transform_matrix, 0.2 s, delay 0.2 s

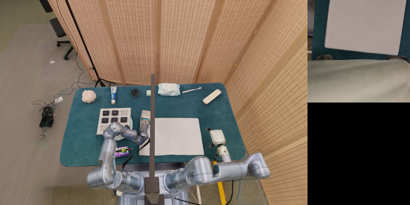R 287 -392 142, 23 38 -90, 95 9 29, 103, tips -24 69 138, -34 157 144, -32 80 87, -47 77 77, -62 78 66. L 470 22 69, -2 -16 -99, 98 -19 1, 40, tips 0 89 122, 17 126 143, 24 77 98, 36 78 78, 52 78 69. Camera -129 -8 1287, 53 -1 -85, -3 -100 -1
right matrix: -0.193 0.953 0.235 0.287 0.921 0.093 0.379 -0.392 0.339 0.289 -0.895 0.142; gripper: 0.103; thumb: -0.024 0.069 0.138; index: -0.034 0.157 0.144; middle: -0.032 0.080 0.087; ring: -0.047 0.077 0.077; little: -0.062 0.078 0.066
left matrix: 0.194 0.981 -0.018 0.470 0.968 -0.194 -0.160 0.022 -0.161 0.014 -0.987 0.069; gripper: 0.040; thumb: 0.000 0.089 0.122; index: 0.017 0.126 0.143; middle: 0.024 0.077 0.098; ring: 0.036 0.078 0.078; little: 0.052 0.078 0.069

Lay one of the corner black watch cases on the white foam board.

left matrix: 0.215 0.976 -0.018 0.454 0.963 -0.215 -0.164 -0.014 -0.164 0.018 -0.986 0.049; gripper: 0.022
